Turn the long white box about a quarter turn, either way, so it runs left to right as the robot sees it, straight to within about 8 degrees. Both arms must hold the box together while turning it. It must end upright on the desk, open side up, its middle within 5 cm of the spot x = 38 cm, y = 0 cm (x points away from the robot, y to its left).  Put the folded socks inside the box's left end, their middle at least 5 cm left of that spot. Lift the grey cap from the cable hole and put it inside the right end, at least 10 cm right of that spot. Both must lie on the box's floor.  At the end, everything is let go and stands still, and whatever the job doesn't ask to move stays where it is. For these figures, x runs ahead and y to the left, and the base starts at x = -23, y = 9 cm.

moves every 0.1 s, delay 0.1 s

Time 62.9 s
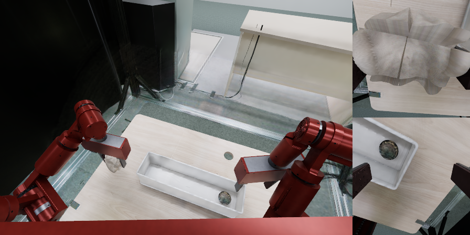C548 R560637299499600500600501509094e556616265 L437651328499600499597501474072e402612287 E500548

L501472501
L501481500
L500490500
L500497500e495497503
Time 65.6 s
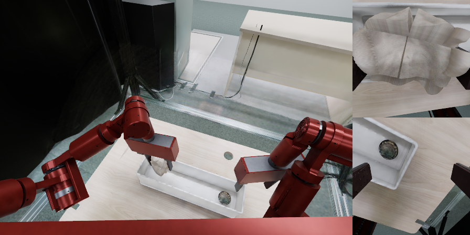C548 R560637299499600500600501509094e556616265 L484647322515599495593484468073e421601296 E500548

L500514500
L500514500
L500511500
L500510500
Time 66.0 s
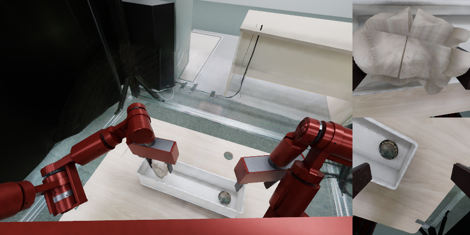C548 R560637299499600500600501509094e556616265 L484653322515599494593484468073e420603295 E500548

L500512500
L500514499
L500515500
L499515500
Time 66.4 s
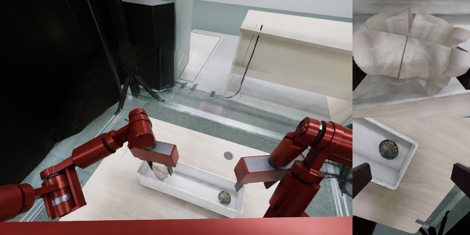C548 R560637299499600500600501509094e556616265 L485658322515599494593484468073e419605293 E500548

L499514500e502508491
L500509500e504507492
L500510499
L501512499
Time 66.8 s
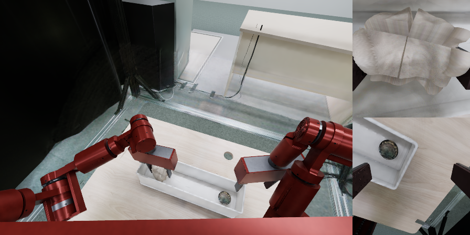C548 R560637299499600500600501509094e556616265 L483664322514599494594485468073e419607291 E500548

L500513500
L500512500
L500511500
L500506500500501500514
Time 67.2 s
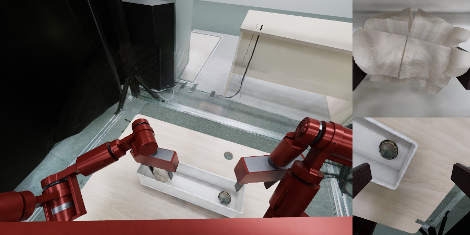C548 R560637299499600500600501509094e556616265 L485668322515599494593484468073e419609289 E500548

L500502500500501500514e503503495
L500500500500500500505e503503496
hold
hold
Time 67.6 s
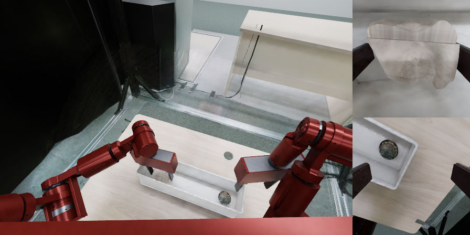C548 R560637299499600500600501509094e556616265 L483670322514599495593485467086e419609288 E500548

hold
L500490500
L500480500
L500465500
L500453500
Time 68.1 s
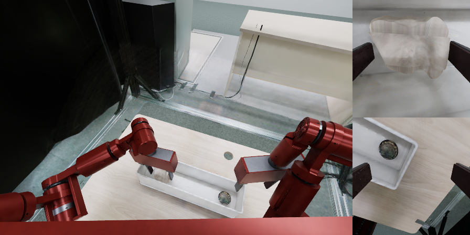C548 R560637299499600500600501509094e556616265 L483664321514599494593485467086e420608290 E500548

L493451504
L486452509
L477460514
L471467518e477480521
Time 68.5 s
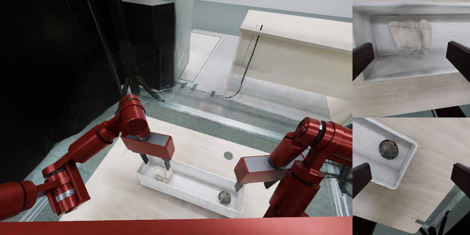C548 R560637299499600500600501509094e556616265 L481647323514599494593485467086e421602295 E500548

L475477514e477482518
L483484510
L492493505
L498498502
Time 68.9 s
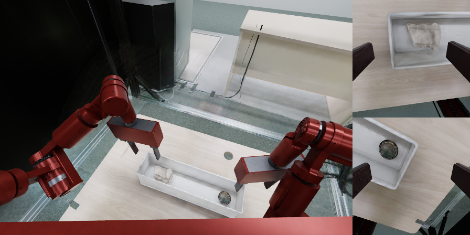C548 R560637299499600500600501509094e556616265 L471636328514599494593485467086e414596301 E500548

hold
hold
hold
hold
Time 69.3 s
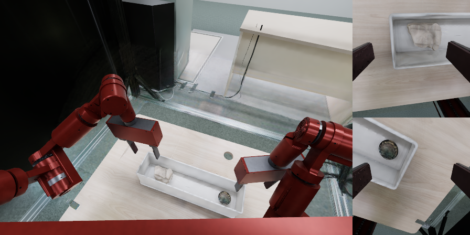C548 R560637299499600500600501509094e556616265 L471636328514599494593485467086e414596301 E500548

hold
hold
hold
hold
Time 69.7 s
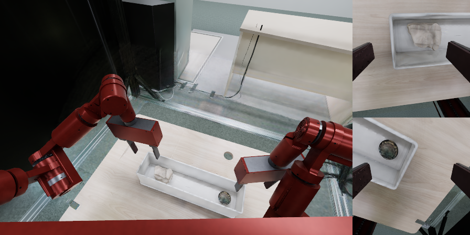C548 R560637299499600500600501509094e556616265 L471636328514599494593485467086e414596301 E500548

hold
hold
hold
hold
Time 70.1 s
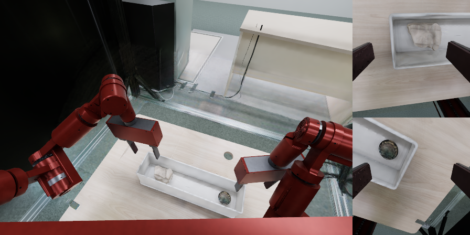C548 R560637299499600500600501509094e556616265 L471636328514599494593485467086e414596301 E500548

done
